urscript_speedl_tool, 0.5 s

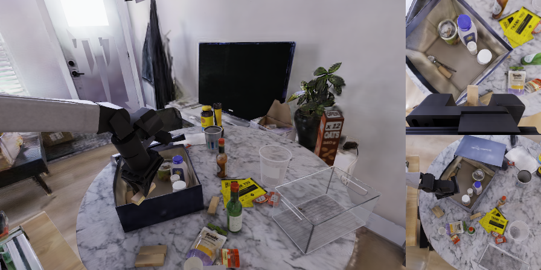R -200 391 428, 8 94 32, 88 9 -46, 22. Camera 554, -3 45 89, 100 6 0

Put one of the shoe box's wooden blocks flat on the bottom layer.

speedl(in_tool([-0.088, 0.057, 0.037, 0.12, -0.09, -0.38]), a=5)
rq_move(255)
